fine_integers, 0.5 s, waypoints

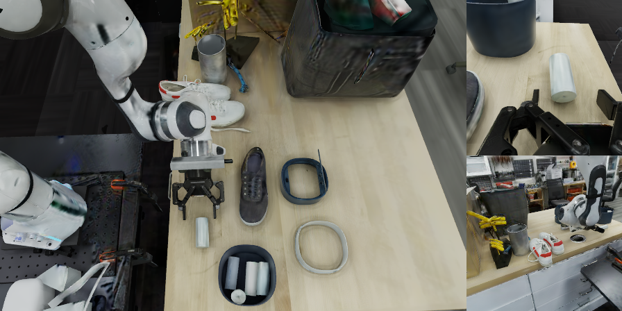R 394 -29 20, -1 -87 -49, -100 0 2, 79. Camera 481 -261 845, 2 46 -89, 100 -6 -1
39365,-2931,2047,15789,-15569,9019,7879

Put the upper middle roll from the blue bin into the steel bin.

39794,-3010,2002,15731,-15462,9290,7840
